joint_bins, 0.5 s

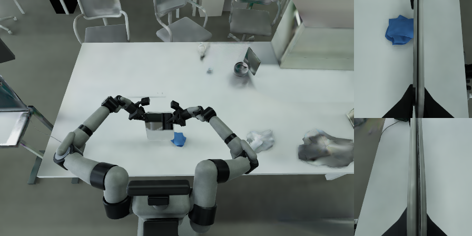R joints -34 48 -33 -110 37 31 -64, 447 -22 212, -11 87 -48, 97 -1 -24, 6. L joints -53 54 -43 -103 28 33 -78, 453 102 234, -19 -64 -74, -97 1 24, 6. Camera -139 -42 1193, 53 -2 -85, -3 -100 1

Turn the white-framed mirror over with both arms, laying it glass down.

147 141 129 105 98 81 157 0 145 168 127 82 124 90 187 0
